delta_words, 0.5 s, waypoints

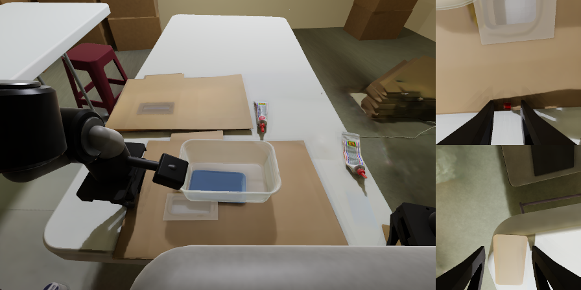R 291 350 101, 0 100 0, -98 0 22, 45. L -152 346 198, 1 100 3, -9 3 -100, 26. Base. Camera 365, 1 73 69, 100 -1 0

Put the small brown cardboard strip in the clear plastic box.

R right 1 up 3 away 2 cw 1 open 1 L right 0 open 1 B500500500
